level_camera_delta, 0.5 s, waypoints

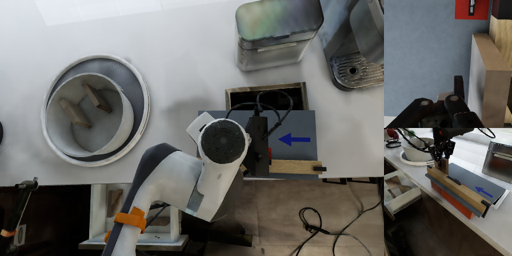R -26 715 59, -4 100 3, -4 3 -100, 40. Camera 881, -16 97 18, 99 16 0

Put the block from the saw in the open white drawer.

R511499498500499573499
